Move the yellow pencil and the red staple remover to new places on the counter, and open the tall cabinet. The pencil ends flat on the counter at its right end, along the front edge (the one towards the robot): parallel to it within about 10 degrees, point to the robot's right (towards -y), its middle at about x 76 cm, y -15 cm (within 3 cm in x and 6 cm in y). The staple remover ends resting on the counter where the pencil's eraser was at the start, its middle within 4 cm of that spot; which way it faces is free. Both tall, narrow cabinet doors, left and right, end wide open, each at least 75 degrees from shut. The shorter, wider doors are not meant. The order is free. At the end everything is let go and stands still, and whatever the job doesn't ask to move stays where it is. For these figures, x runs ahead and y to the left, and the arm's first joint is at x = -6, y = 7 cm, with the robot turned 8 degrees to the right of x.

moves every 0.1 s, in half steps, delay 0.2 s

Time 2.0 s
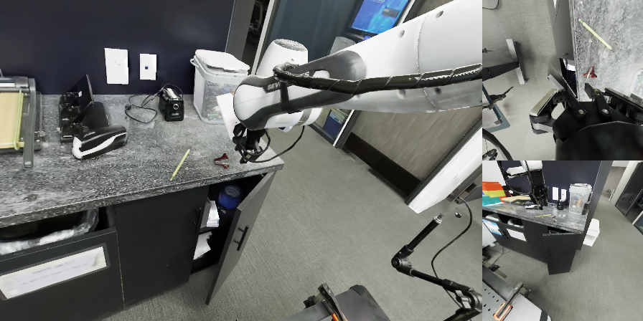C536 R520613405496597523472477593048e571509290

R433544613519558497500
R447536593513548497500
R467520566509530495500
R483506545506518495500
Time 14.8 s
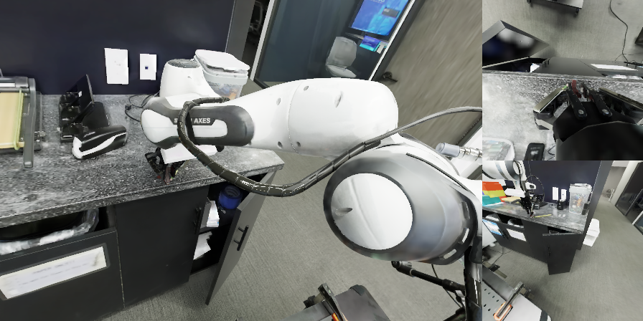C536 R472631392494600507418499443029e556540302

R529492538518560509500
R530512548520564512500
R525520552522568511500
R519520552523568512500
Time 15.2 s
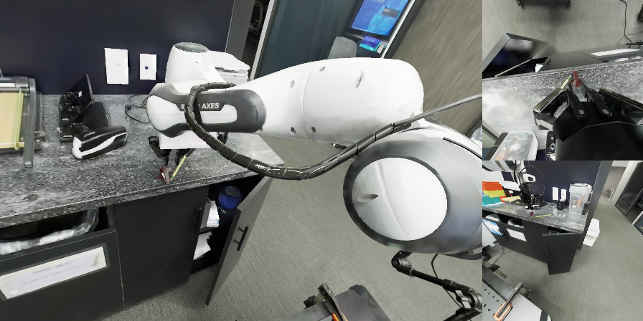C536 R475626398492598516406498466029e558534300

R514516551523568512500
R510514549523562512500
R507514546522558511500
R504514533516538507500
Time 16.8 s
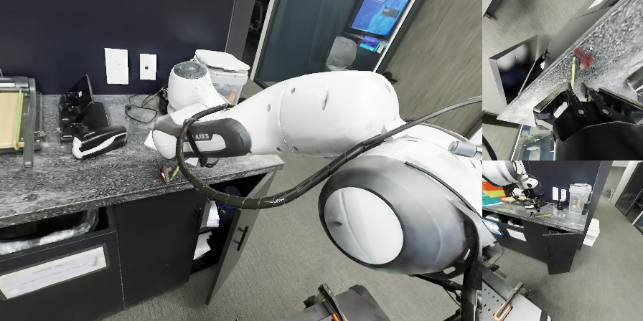C536 R478630410496594535402490516029e553537298

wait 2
R500504503
R499510506500498500500
R499516508
R499520508
R499520511500496500500
R499518511
R497518513
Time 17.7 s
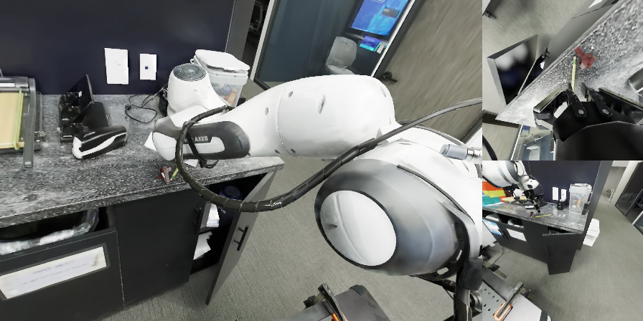C536 R478632410496594535402490516029e553539299

R497518513
R497518513500494500500
R499518514500494500500
R499518514500492500500
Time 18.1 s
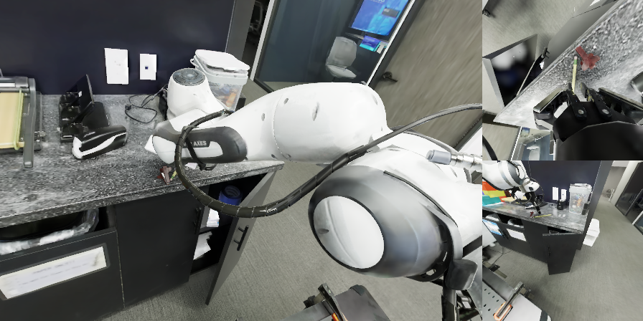C536 R478635411496593535402490516029e553541300

R499516514500492500500
R496516514500492500500
R496516514498494501500
R496518514498494501500
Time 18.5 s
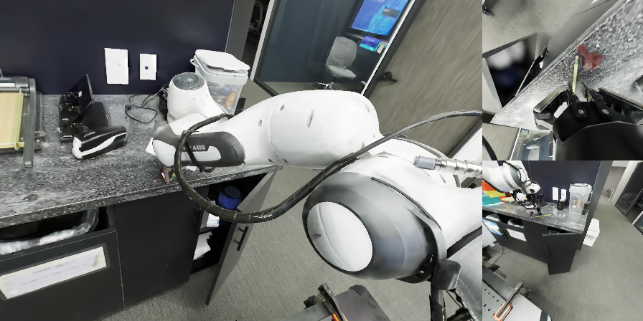C536 R478637413496593536402490515029e553545301

R497518513498494501500
R497520513497494500500
R496518511497494500500
R496516508497494500500
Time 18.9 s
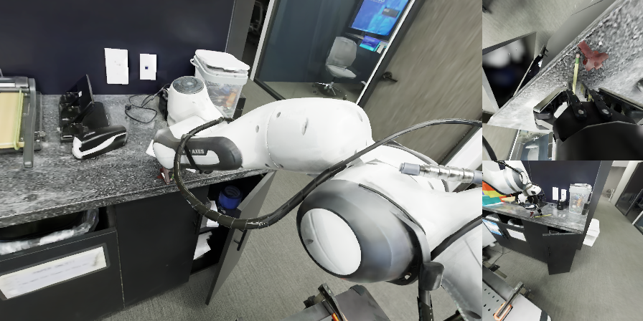C536 R477640415496593536402490515029e552548301

R498516504497496500500
R500514500494496499500
R502514499494496499500
R503512497494496499500
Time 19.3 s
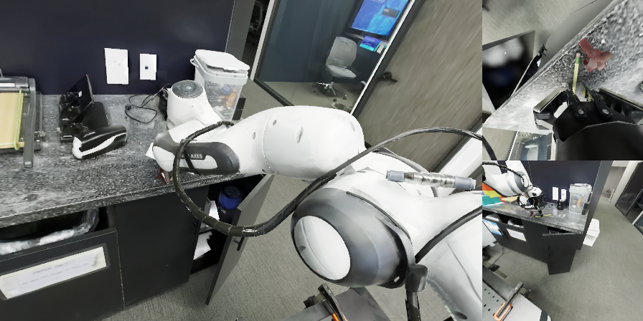C536 R477642416495593537402489514029e552551302

R503514497494496499500
R503516495494496499500
R503520495494496499500
R505524493494496499500
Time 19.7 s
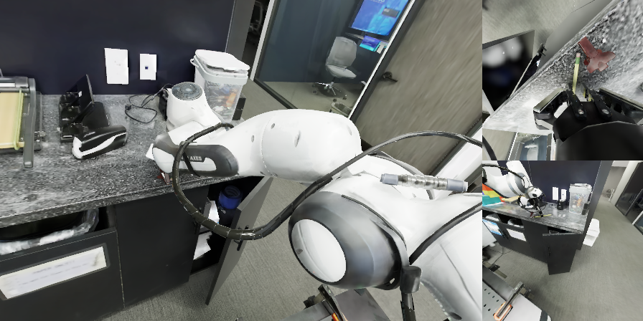C536 R476643416495593537402489514029e552553302

R505528493494496499500
R506528492494496499500
R500500500500500500500
hold
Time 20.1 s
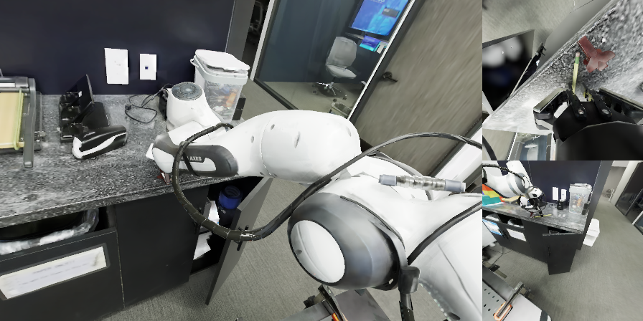C536 R476643417495593538402489514029e552553302

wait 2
R500502500500500500472
R500506500500500500472
R500506500500500500475
R499504498500500500484
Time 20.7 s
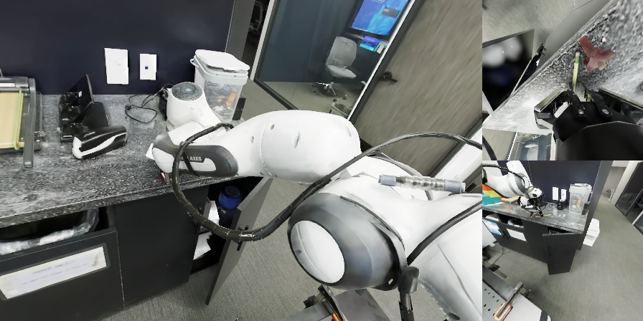C536 R476643417495593538402489514016e552553302

R499482498500500500493
R499462498500500500493
R503426500498500501493
R507394499
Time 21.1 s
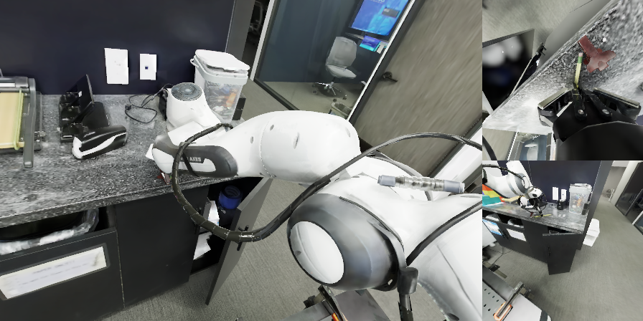C536 R476641417495592539402489514007e552552302

R535394505497510500493
R563408505494520499493
R607446513493536501493
R640478519491548502493
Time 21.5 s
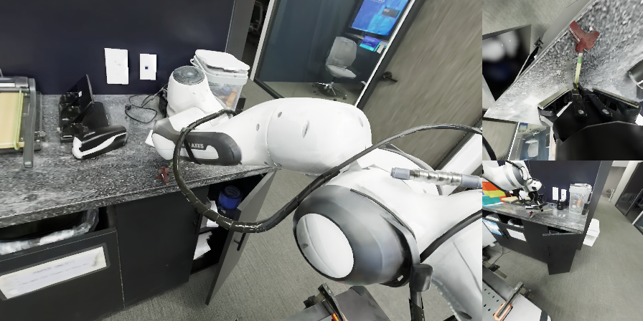C536 R478627422495590542403486518007e554547302

R665500524490558503493
R676508528489562506493
R675508526491564508493
R669504526492564509493
